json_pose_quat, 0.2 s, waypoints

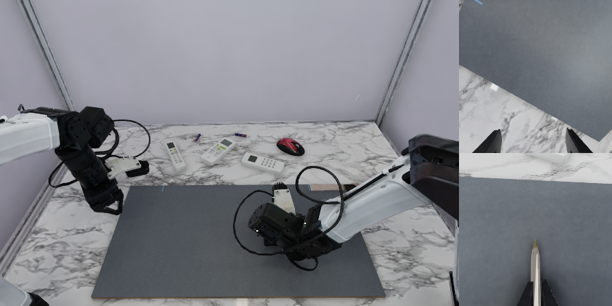R 271 -97 24, 78 2 -63, 3 -100 1, 7. L 271 302 123, 9 -14 -99, -86 -51 -1, 55. Camera -186 36 656, 76 -2 -65, -3 -100 -1
{"right": {"position": [0.271, -0.097, 0.024], "rotation": [0.004, -0.903, -0.016, -0.430], "gripper": 0.007}, "left": {"position": [0.271, 0.302, 0.123], "rotation": [0.039, 0.866, -0.493, 0.074], "gripper": 0.055}}

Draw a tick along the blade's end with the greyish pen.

{"right": {"position": [0.282, -0.094, 0.028], "rotation": [0.005, -0.887, -0.001, -0.462], "gripper": 0.000}, "left": {"position": [0.272, 0.302, 0.123], "rotation": [0.039, 0.867, -0.492, 0.074], "gripper": 0.056}}
